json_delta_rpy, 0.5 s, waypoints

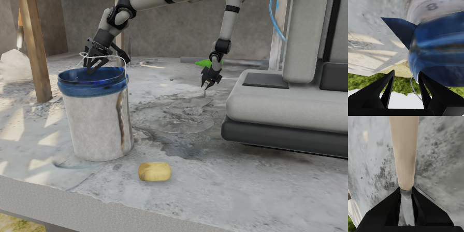R 374 -337 66, 47 -30 -83, -87 -4 -48, 21. L 646 261 255, 42 32 -85, -70 71 -7, 54. Camera 97 1037 429, 29 -89 -35, -95 -31 0

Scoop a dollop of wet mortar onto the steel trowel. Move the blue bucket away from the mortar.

{"right": {"position": {"x": -2.2, "y": 76.4, "z": -1.8}, "rotation": {"roll": 1.3, "pitch": -0.1, "yaw": 1.1}, "grip": 0.00}, "left": {"position": {"x": -12.9, "y": -4.8, "z": -8.9}, "rotation": {"roll": -0.5, "pitch": 1.4, "yaw": 0.0}, "grip": 0.61}}
